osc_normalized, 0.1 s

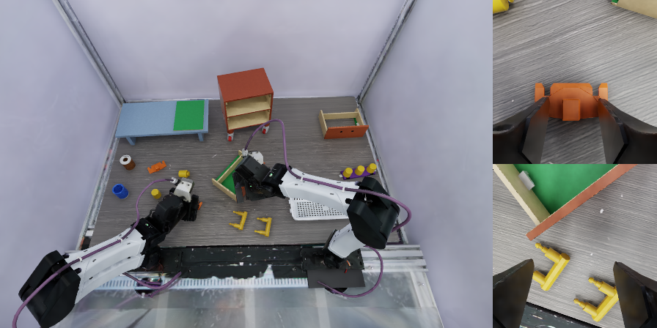R 203 -33 89, 41 27 -87, 26 -95 -17, 75. L 202 190 23, 78 -28 -56, -34 -94 0, 49. Camera -164 -24 929, 51 0 -86, -1 -100 -1

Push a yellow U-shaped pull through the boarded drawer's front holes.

[-0.036, 0.003, -0.006, 0.008, -0.043, 0.106, -0.75, 0.000, 0.001, 0.003, 0.000, 0.000, 0.000, -0.08]
